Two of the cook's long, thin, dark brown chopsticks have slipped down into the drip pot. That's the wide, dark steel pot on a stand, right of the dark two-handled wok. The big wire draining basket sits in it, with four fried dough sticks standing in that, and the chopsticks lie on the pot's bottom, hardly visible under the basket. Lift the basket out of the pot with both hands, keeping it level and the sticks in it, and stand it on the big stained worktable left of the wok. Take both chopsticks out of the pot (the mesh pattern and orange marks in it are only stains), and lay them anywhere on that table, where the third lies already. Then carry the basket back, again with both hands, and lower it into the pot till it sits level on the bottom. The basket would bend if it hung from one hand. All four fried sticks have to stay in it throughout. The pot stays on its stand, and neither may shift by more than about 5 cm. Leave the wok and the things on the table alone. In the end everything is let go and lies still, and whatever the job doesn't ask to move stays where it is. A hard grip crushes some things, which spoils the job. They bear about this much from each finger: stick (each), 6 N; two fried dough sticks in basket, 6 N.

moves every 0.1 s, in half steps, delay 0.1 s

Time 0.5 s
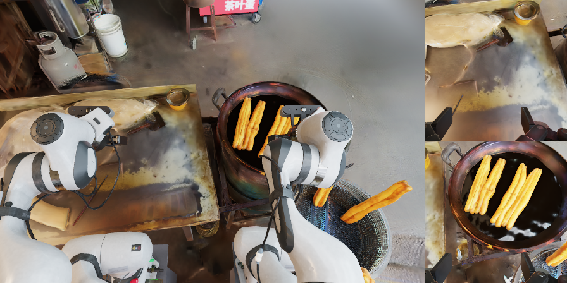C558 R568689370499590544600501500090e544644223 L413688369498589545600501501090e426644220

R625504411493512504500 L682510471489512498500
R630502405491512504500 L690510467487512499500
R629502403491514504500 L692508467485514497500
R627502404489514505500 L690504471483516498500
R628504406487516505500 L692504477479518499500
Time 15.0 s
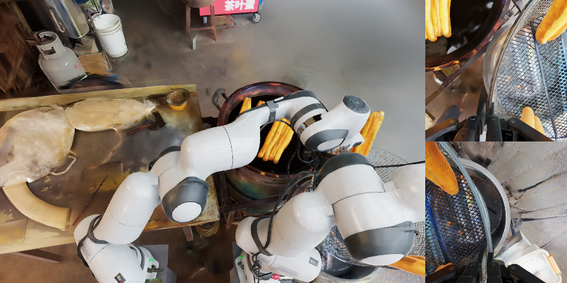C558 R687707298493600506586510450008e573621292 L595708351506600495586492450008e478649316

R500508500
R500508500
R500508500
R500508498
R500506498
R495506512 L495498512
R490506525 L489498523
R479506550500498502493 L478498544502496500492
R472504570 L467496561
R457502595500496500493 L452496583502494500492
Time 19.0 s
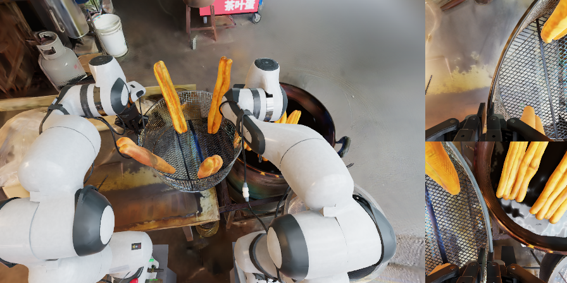C558 R528708396493600505600506505007e551617276 L422712395508600496600492505008e425617280

R313534563489486507493 L314496478509482502492
R315554562489488507493 L319516481509484502492
R319572560489490507493 L322534487507486503492
R336612555487492505493 L338574493505488503492
R351642550487496505493 L353606496503490503492
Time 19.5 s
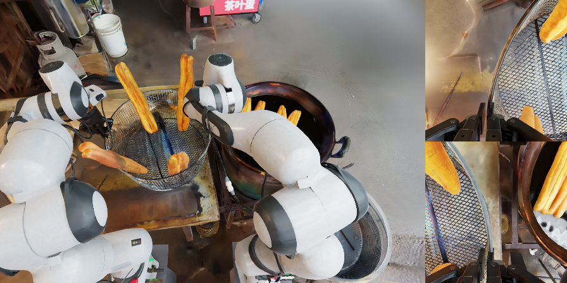C558 R495710403492600506599507515007e544617290 L390715391509600499599491514008e421617282

R387668543486498503493 L389632500503494503492
R418680536486498503493 L418644499503496503492
R452670530488500503493 L450636497
R473656525490500502493 L472622494
R486628520492500502493 L486596491
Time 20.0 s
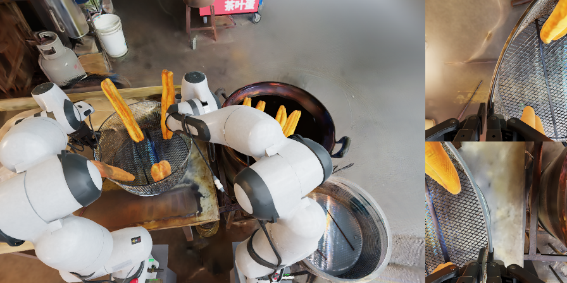C558 R477735407491600503598509517007e536621308 L372739392508600498598493517008e415619296

R493608514494500501493 L491574490506498499492
R496582511 L494548485506498499492
R498562509 L496528484506498499492
R499546506 L496512482506498499492
R499540506 L495510481506496499492
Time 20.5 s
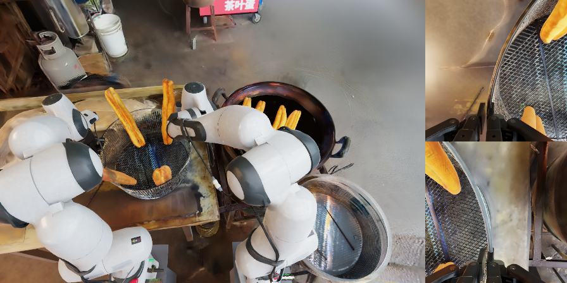C558 R476747409490600502598509516007e533625315 L371751393507600498598493517008e413621304

R499540506 L495510481506496499492
R499540506 L495510481506496499492
R499540506 L495510481506496499492
R499540506 L495510481506496499492
R499540506 L495510481506496499492
R499540506 L495510481506496499492
R499546506 L495510481506496499492
R499550506 L495510481506496499492
R499556506 L495510481506496499492
R499560506 L495510481506496499492
R499566506 L495510481506496499492
R499570506 L495510481506496501492
R497574507 L495510481504496501492
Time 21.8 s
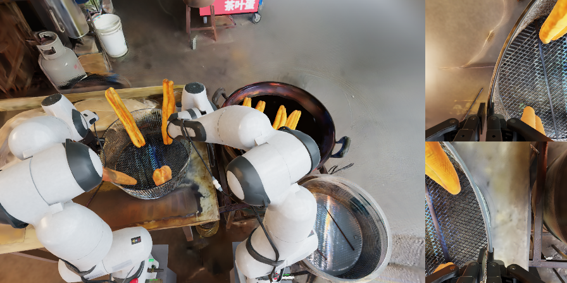C558 R476748409490600502598509516007e533625315 L371751393508600499598493517008e413621304

R497576507 L493510481
R496574507 L493510481
R496574507494498499493 L491510481
R500500500500500500493 L491510481
L491510481
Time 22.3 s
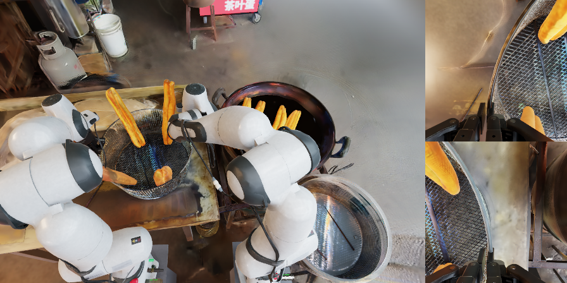C558 R476748409490599503598509516007e533625315 L371751393508600499598493516008e413621304

L491510481
R504508499 L494510483
R510518498 L499508486
R512524499 L501508487
R514526499 L503508487
